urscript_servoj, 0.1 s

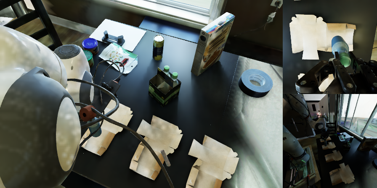R joints 22 -6 -5 -157 -1 152 -60, 380 118 196, 2 1 -100, -98 19 -1, 26. Camera 0 -175 955, 56 14 -81, 24 -97 0
servoj([0.3801, -0.1085, -0.0856, -2.7448, -0.0236, 2.6531, -1.0420])
rq_move(179)

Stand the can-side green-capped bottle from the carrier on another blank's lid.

servoj([0.3795, 0.0074, -0.0832, -2.7439, -0.0395, 2.7731, -1.0246])
rq_move(254)
